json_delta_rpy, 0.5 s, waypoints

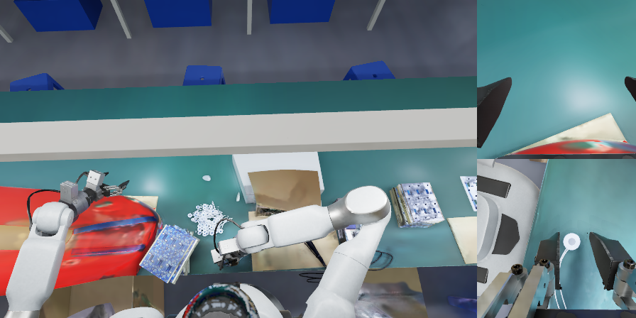R 224 46 33, -10 40 -91, 97 26 0, 29. L 528 447 195, 73 -32 -60, -39 -92 1, 98. Camera 76 -39 1175, 47 0 -88, -3 -100 -2

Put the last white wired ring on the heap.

{"right": {"position": {"x": -1.3, "y": -1.9, "z": -7.7}, "rotation": {"roll": -0.1, "pitch": 0.1, "yaw": 0.0}}}
